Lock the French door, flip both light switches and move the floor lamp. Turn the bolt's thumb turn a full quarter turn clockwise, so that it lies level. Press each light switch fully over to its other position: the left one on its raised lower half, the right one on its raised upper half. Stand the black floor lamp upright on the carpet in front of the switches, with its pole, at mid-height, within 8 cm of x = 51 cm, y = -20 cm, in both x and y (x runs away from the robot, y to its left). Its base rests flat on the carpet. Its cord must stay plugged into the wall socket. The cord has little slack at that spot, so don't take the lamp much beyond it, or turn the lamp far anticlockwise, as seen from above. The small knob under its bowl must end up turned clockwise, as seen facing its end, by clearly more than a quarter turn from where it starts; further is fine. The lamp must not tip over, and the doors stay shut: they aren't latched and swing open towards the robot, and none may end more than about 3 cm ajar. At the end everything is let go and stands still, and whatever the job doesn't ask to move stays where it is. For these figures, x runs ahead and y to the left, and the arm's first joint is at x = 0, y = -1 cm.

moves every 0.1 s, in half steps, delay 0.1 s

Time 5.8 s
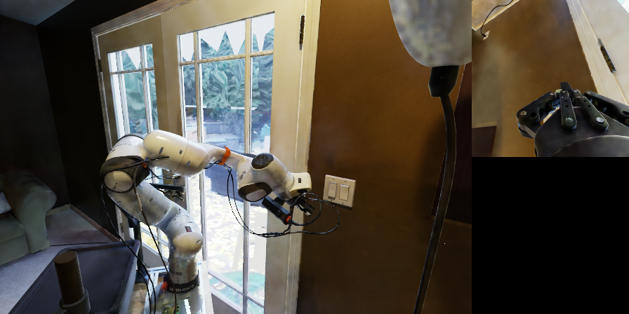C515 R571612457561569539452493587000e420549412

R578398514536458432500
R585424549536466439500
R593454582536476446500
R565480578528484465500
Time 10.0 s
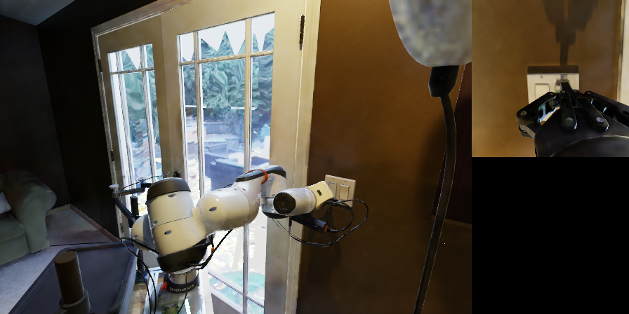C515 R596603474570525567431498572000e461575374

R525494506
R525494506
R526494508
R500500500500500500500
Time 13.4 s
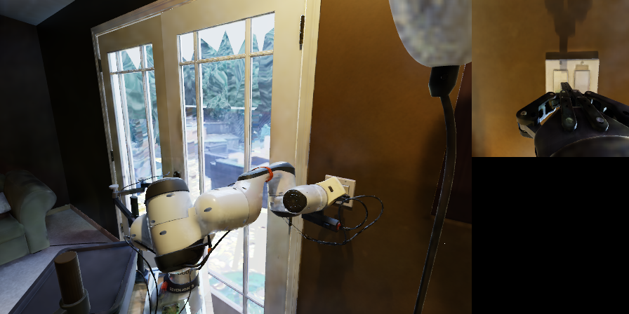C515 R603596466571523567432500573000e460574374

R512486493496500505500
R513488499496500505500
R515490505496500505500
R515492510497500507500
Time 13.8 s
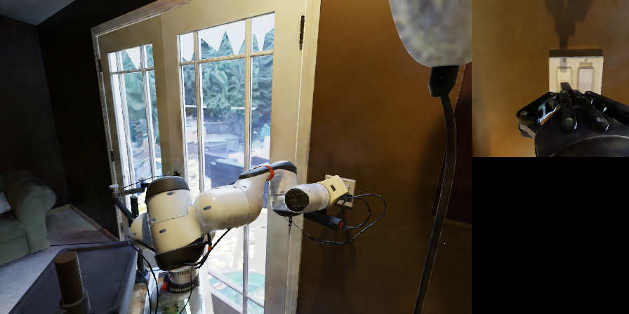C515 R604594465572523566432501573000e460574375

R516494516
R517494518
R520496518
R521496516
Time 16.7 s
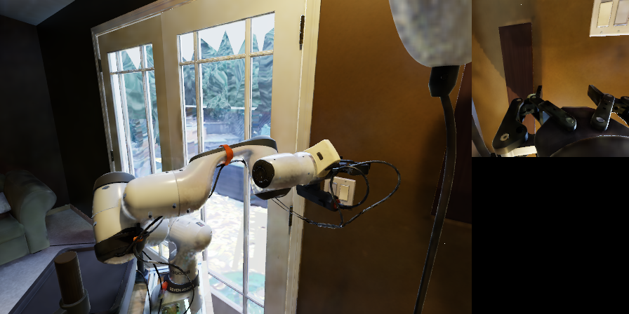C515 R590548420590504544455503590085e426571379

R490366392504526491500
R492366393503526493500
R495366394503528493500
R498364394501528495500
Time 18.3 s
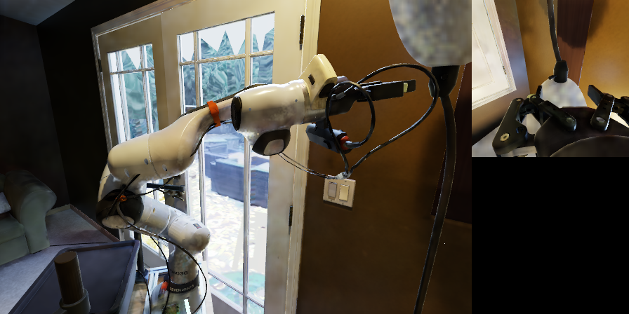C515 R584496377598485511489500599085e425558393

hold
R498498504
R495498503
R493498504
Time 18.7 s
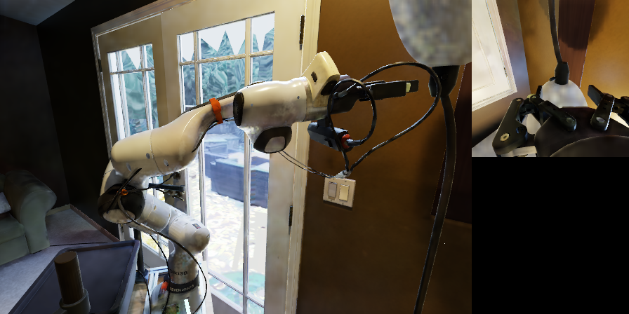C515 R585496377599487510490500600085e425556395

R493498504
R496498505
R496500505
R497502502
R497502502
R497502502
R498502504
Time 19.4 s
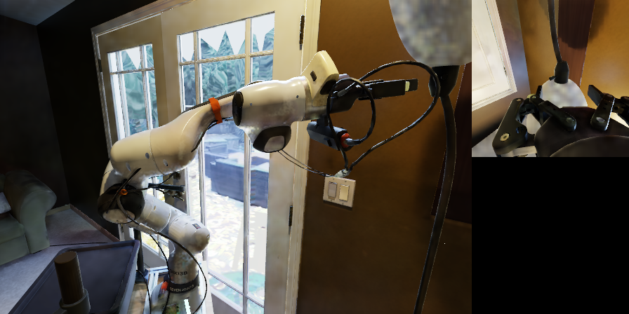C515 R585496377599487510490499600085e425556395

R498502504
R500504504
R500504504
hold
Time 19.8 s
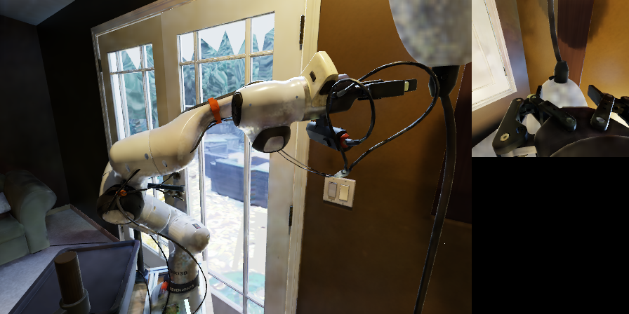C515 R585496377599487510490499599085e425557394

hold
hold
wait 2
R532508499498488497500
R564518502500474496500
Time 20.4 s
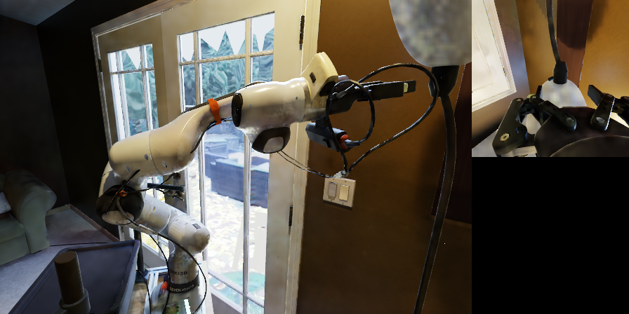C515 R585497378599487511489499599085e426557393

R594528502499462494500
R610530497499456494500
R612522501499460494500
R611512504499466494500
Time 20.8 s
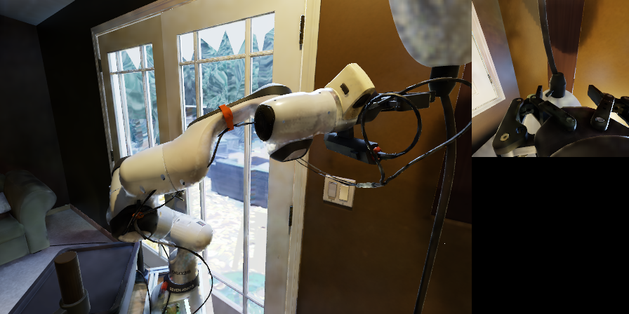C515 R597502380595486527473499596085e436563384

R608498513499478494500
R607486523497490495500
R575480516
R544476507
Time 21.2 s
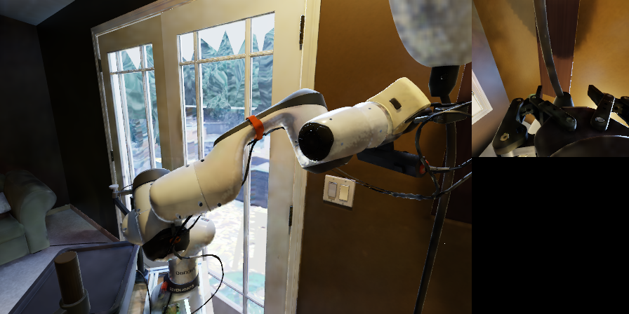C515 R612506384591483539460498592085e453569377

R517476490495504499500
R504480479494506501500
R502484480494506501500
R505490488495506503500
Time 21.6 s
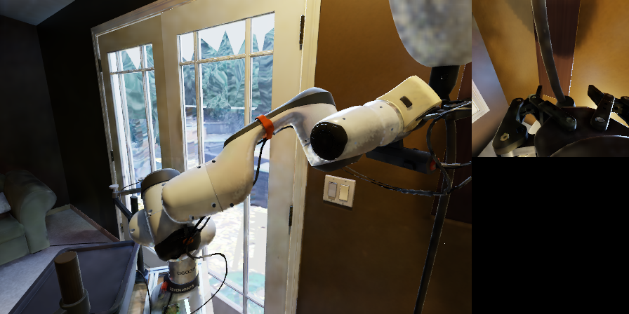C515 R615504384590482540460499591085e458569378

R506496499495504503500
R507500503
R505502504
hold
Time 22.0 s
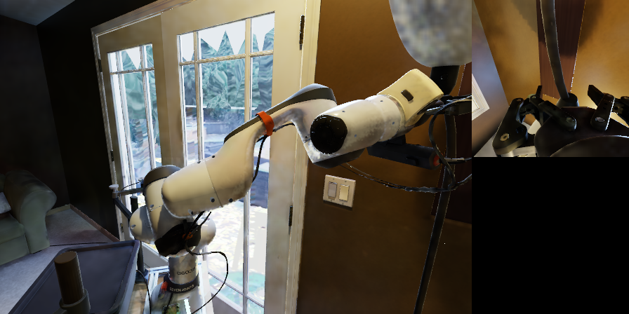C515 R616503383591484538462502592085e458568379

hold
hold
hold
hold
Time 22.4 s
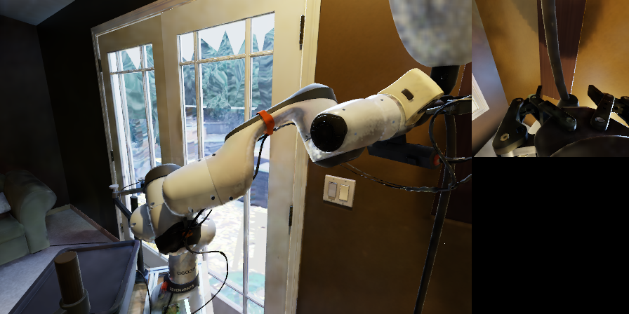C515 R617503383591484538462501592085e458567380

hold
hold
hold
hold
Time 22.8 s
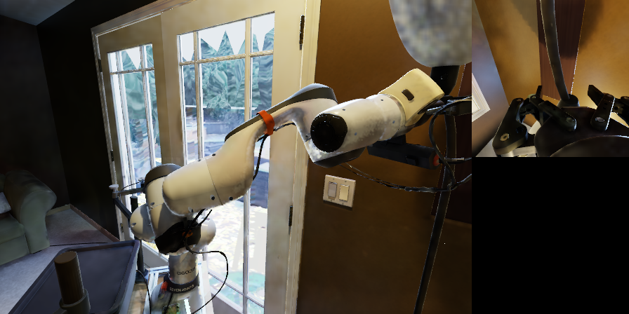C515 R616503383591484538462501592085e458567380

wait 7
R498498504
R498500504
hold
hold
hold
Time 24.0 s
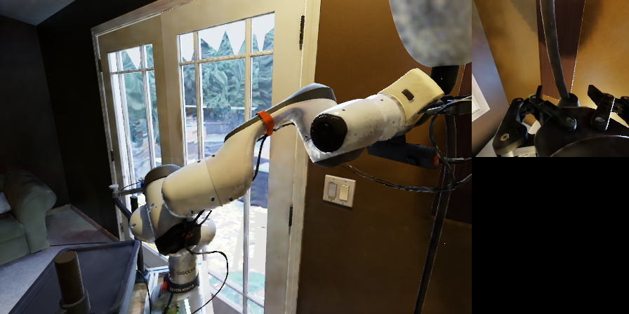C515 R616503383591484538461500592085e458567379

hold
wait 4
R498500501502500499460
R497502502503500501460
R494492501502500499460
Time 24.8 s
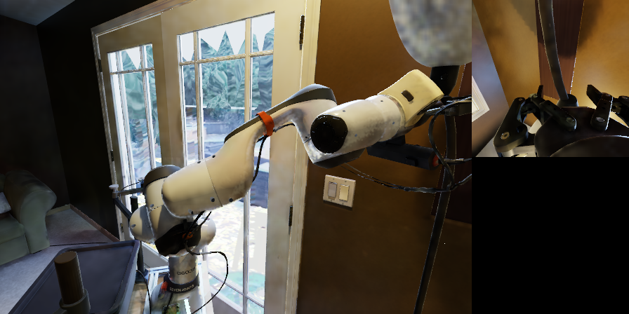C515 R616503384591484539461500592077e458568379

R494482501502502499460
R493474500502502496460
R492470498502504496460
R492470495502504496460
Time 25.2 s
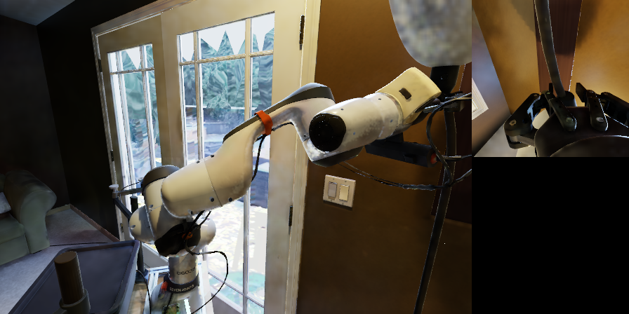C515 R615502384590483539460500592042e458568379

R489462497503506493463
R488456503504506491473
R486448504504506491482
R485448506504504491482
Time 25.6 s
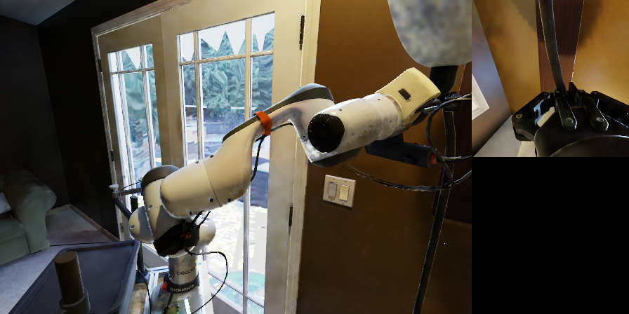C515 R615502384591483538461501592019e457568379

R485448506504502491482
R487448505506502490490
R487448505506502490490
R486448504506502490490
R486448504506502490490
R486448504507502491490
R487448501507502491490
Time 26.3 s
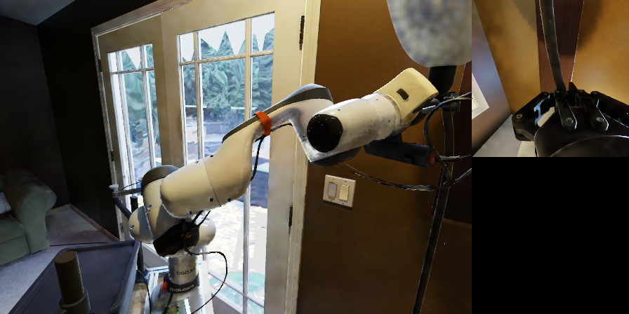C515 R615502384591483538462501592018e457568379

R487448498507504491490
R488450495507504491490
R487450494507502491490
R487440494507502491490
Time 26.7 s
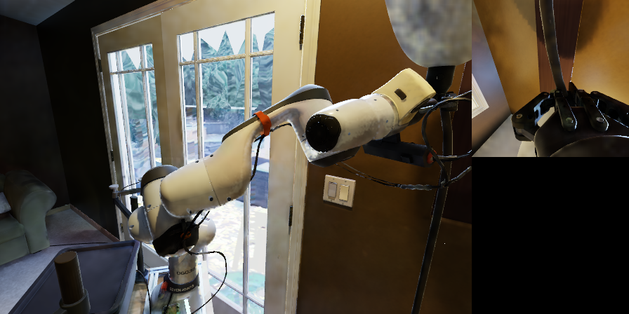C515 R615502385591483538462501592018e457568379

R487430494507502491490
R484420493506502490490
R484410493506502490490
R483400494507504489490
R483390494507504489490
R480380493506504487490
R479370492506504487490
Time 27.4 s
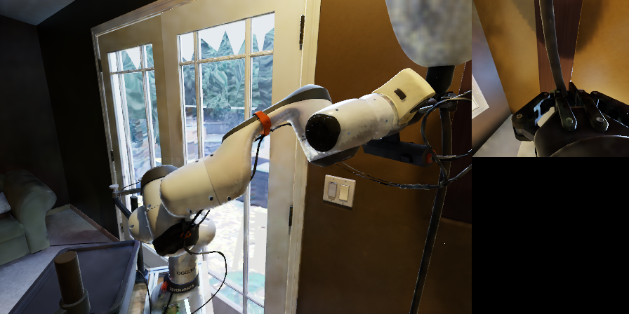C515 R615502385591483538462501592018e457567379

R473372497505504485490
R468380505505506485490
R462388514505506485490
R458398516504508486490
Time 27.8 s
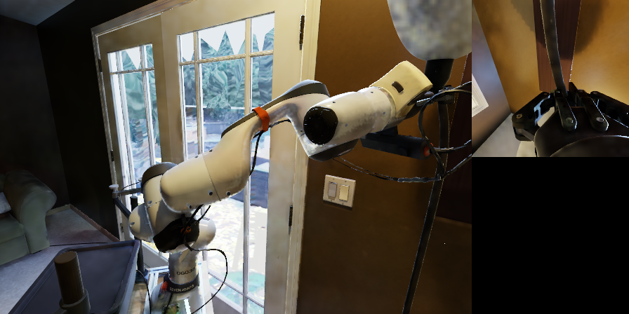C515 R614498387591482538462501592018e457566380

R451406520505510488490
R448412522505512488490
R445416528506514487490
R444418531506514487490
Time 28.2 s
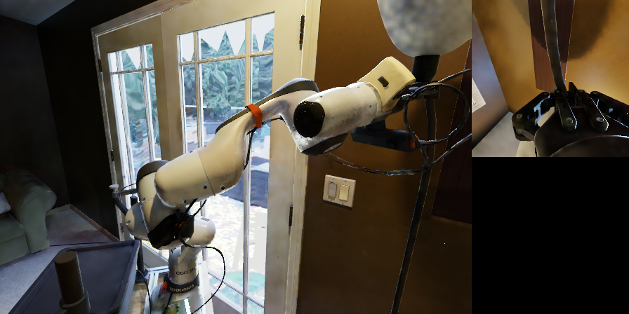C515 R609496392591482537462501593018e453564381

R442420535506514487490
R439420534506514487490
R438420532509514488490
R437420531509516488490
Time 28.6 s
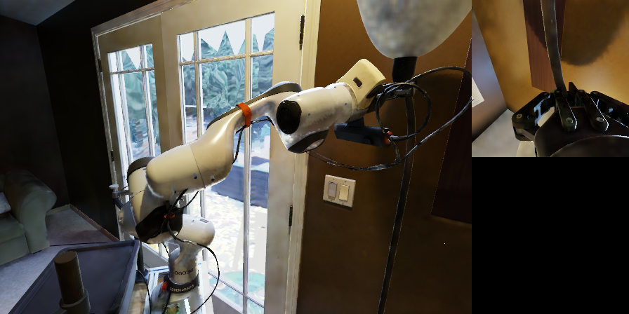C515 R603495400592482534465503594018e446562383

R439420527509516488490
R440422524509514488490
R446422518509514488490
R448422510511514487490
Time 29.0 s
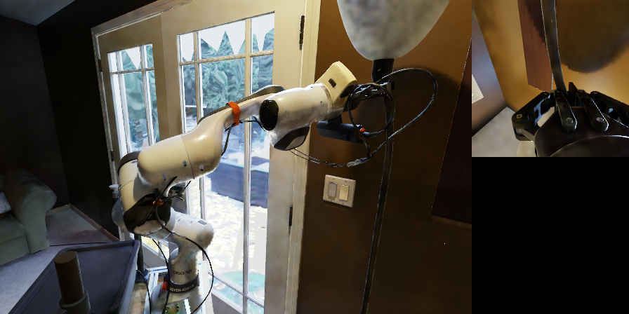C515 R596495409593482531469503595018e438559387

R453420500511514487490
R456418493510514485490
R459414485510512485490
R460412480507512484490
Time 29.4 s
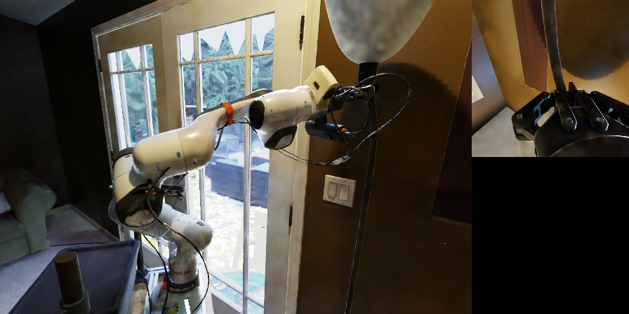C515 R592496417594482529471502596018e433557391

R467418468510512485490
R474426460508510486487
R481436453509510488487
R486446448509508488487
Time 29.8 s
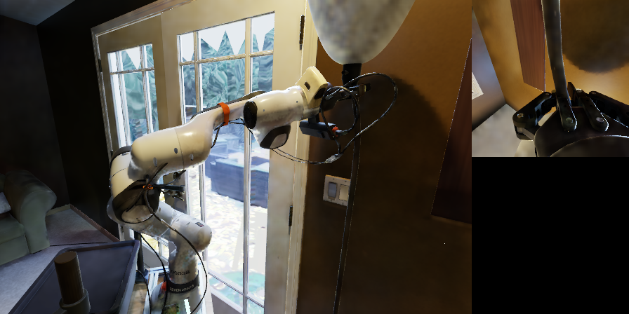C515 R589496420594481528472503596014e431556393

R486450448509508488490
R485452446509508488490
R500500500500500500490
R500500500
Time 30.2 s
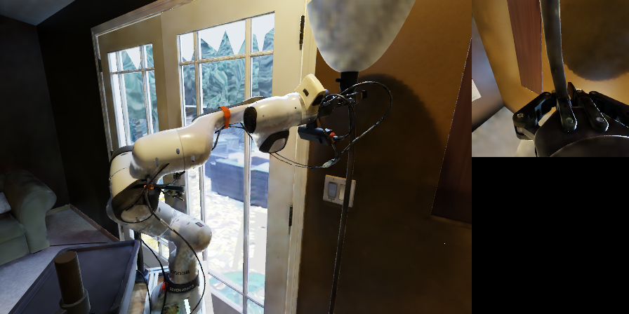C515 R589500424594482528472503596014e431556393

R500490500
R504478484
R509468464
R512458453503506501490
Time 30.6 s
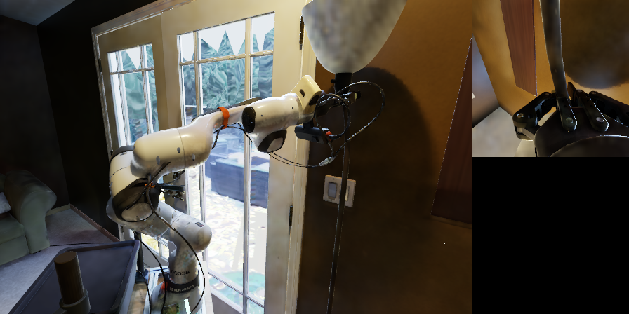C515 R588501429593482531470505595014e430555394

R511448452503506501490
R510438454503506501490
R511428456503504501490
R510418454504504500490
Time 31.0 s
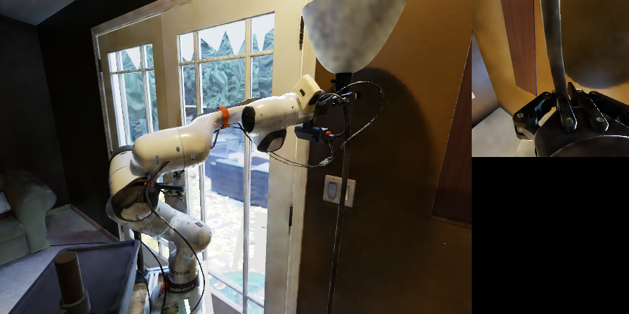C515 R588501429594483531470505595014e430555394

R509406453506504499490
R506396452505506497490
R503386450507506496490
R500378449508506493490
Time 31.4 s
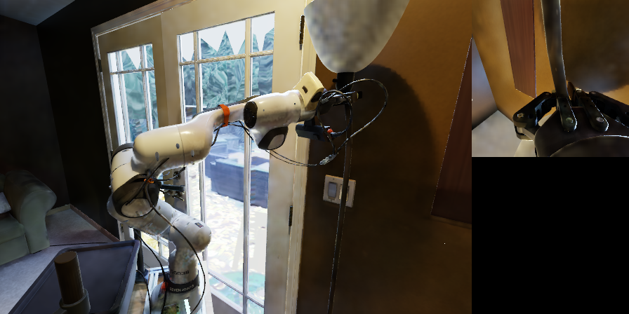C515 R589501430594486531469506595013e430554396

R498382450509506492490
R497392448508506490490
R497400448508506490490
R496408446507506491490
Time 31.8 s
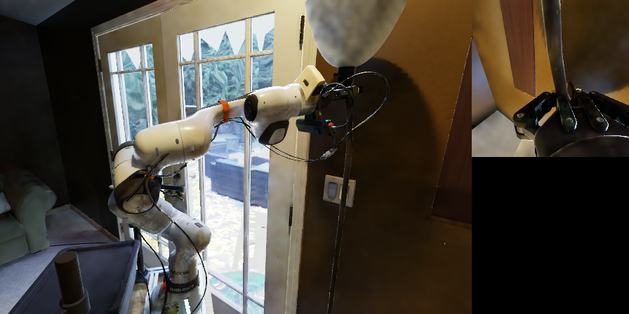C515 R589497430594487532469505595013e431552398

R496410446507506491490
R496420446507508491490
R496432446507508491490
R487438443509508492490
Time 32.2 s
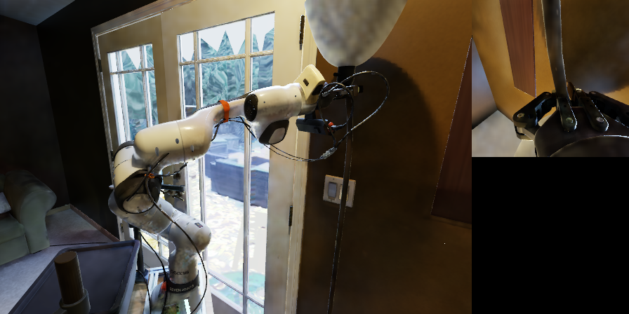C515 R589497430594487532469505595013e431552398

R480446440509510492490
R471450436511510491490
R463452434511510491490
R458450434513510490490
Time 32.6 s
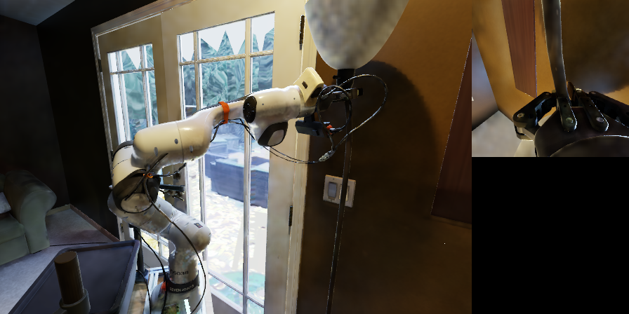C515 R589499430594487530470505595013e429553398

R456450433514510489490
R454448434514510489490
R457452435517508490490
R458458434517508490490
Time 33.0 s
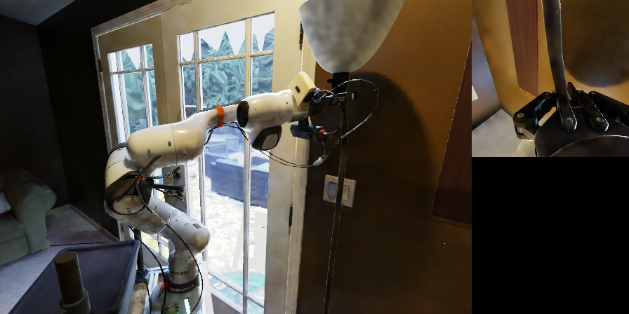C515 R585501428595487528473505596013e425554399

R461464435518508492490
R463472434518508492490
R464478435518508494490
R466486434519508496490
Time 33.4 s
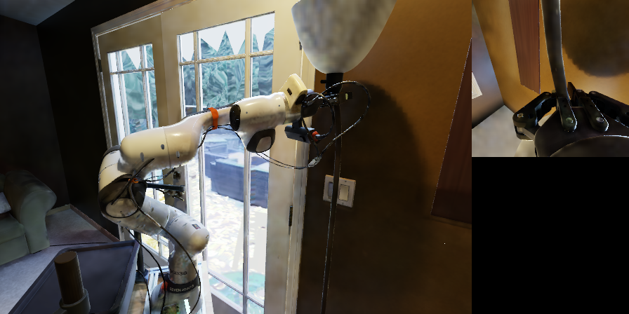C515 R580501426595484526474505596014e421556398

R468492435519508496490
R478492436518508499490
R488494440516506500490
R496494442517506501490
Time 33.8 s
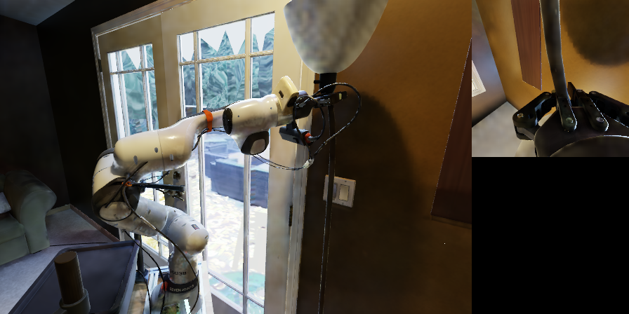C515 R575501425595481525476504597014e417558398

R501494443515506502490
R504494444515506502490
R504494444515506502490
R505496450513504502490
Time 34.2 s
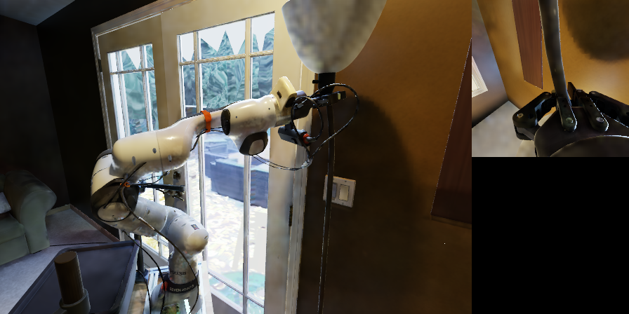C515 R575501423595480523477502597014e416558398

R508496463510502501490
R510498478507500503490
R509500495
R509500507
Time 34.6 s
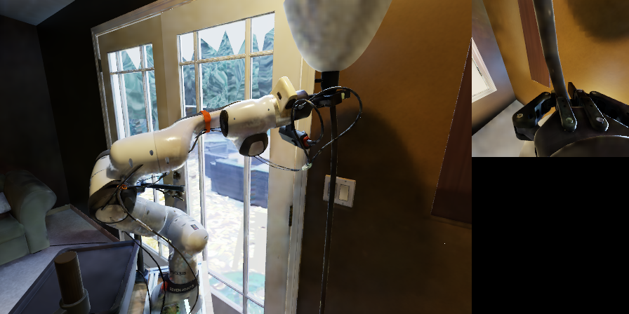C515 R574500417596479520479497598015e416559397

R507502512
R507502512
R506502510
R504500507
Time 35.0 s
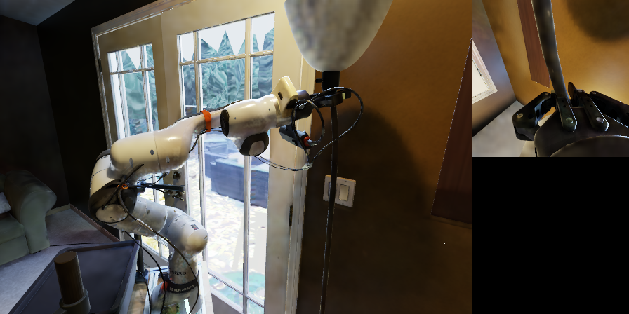C515 R575500417596480520479496598016e416558397

hold
hold
hold
hold
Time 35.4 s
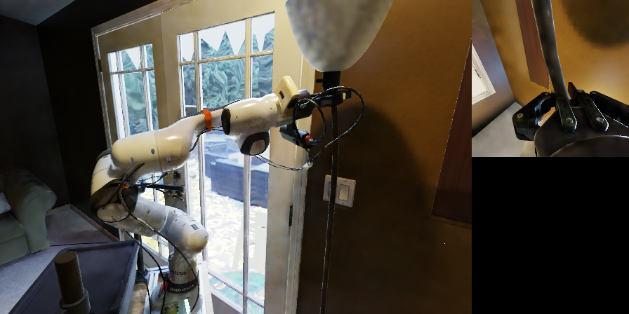C515 R576500418596481521478497597016e417558397

hold
R503508505
R508516514
R515524521
R519532528
R523540531
R525546530
R525554527
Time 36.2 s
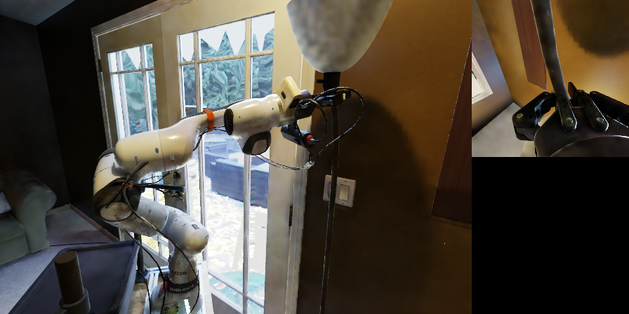C515 R577500422595480523476497597016e419557397

R524562525
R526570524
R528578523
R524578516
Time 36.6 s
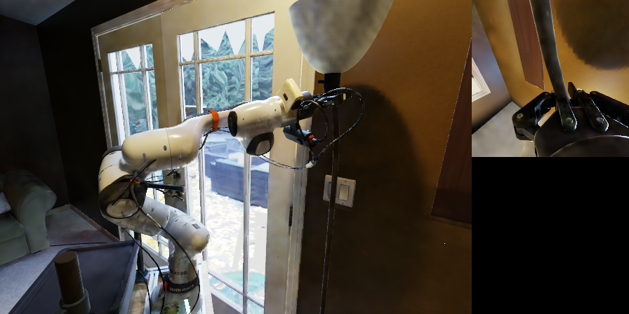C515 R579500427595478522477497597016e422556398

R520578507499504505490
R516578500499504505490
R514576496500504507490
R514578496500504507490
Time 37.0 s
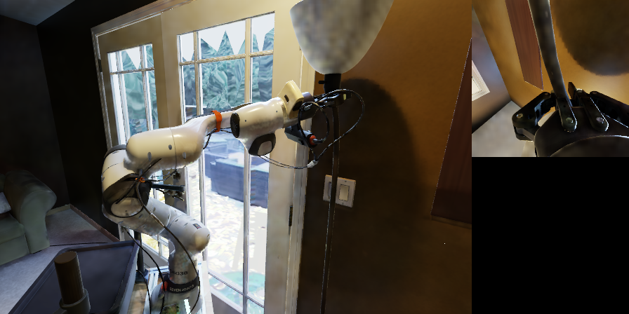C515 R580500428595477522476497597016e424555397

R512578497498504508490
R513578499498502508490
R513578506496500509490
R516578511495498512490
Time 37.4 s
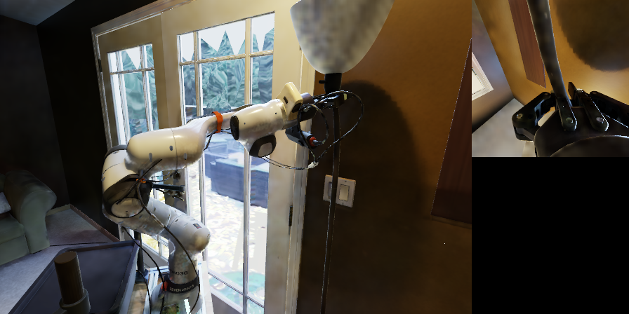C515 R580500426595475520479496598016e424555397

R515580514495498512490
R514580515495498515490
R514580515495498515490
R514580515495498515540
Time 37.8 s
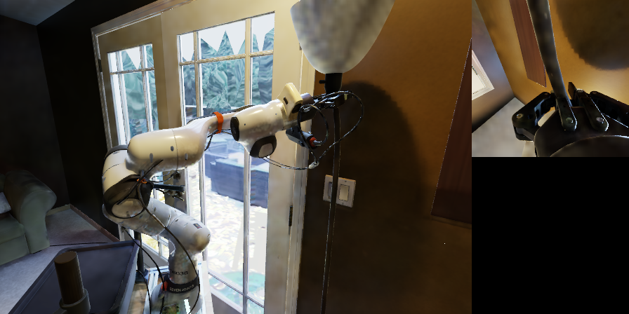C515 R580500426595474519479496598016e424555397

R514580515495498515540
R514580515494498513540
R510566513490498511540
R507554512489498509536
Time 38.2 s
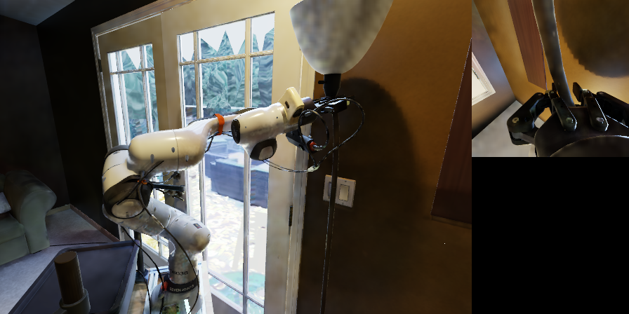C515 R581504427595476519479493597039e424555397

R502542511490498506527
R501526509490500503519
R498514508492500502510
R498504508494498501500
